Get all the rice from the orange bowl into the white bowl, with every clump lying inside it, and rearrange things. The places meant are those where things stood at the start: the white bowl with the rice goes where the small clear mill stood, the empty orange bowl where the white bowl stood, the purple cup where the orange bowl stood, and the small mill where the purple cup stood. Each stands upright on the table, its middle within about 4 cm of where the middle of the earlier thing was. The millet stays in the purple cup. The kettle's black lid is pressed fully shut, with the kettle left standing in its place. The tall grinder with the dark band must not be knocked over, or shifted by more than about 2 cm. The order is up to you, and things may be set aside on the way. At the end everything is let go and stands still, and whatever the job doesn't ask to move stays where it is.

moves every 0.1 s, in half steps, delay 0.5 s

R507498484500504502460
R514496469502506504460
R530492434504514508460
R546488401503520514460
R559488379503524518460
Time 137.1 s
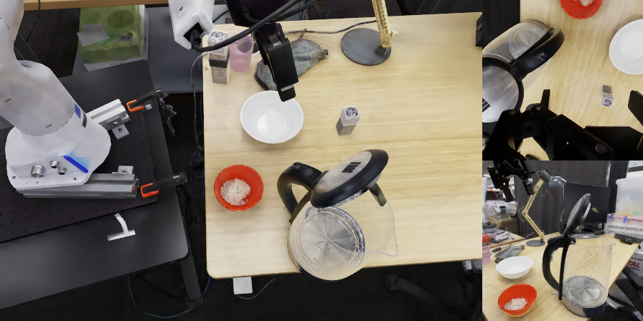C563 R516597332529595485478522595089e385498336

R568490372505524520460
R569498382505520518460
R568504394505516518464
R568514408505512514474
R567522418505510512484
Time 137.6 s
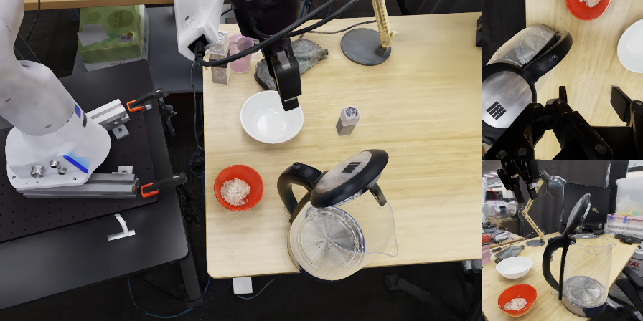C563 R519596324526595485484520597051e389497335

R567530424507508512494
R567536426509508513500
R568540428513510515500
R568542428515512517500
R566552430517514517500
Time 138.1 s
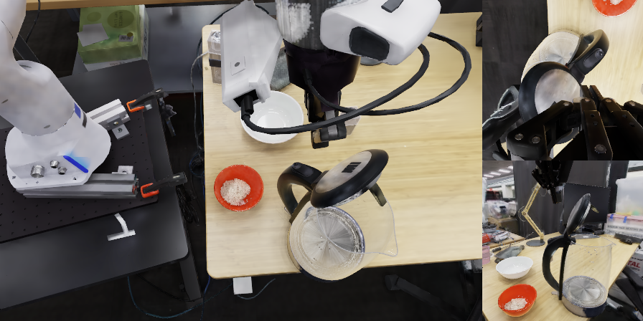C563 R529597304516597485495516599003e407495334

R564560434519514517500
R555566445515512515500
R549570455513510513500
R536566468510506509500
R525560479508502506500
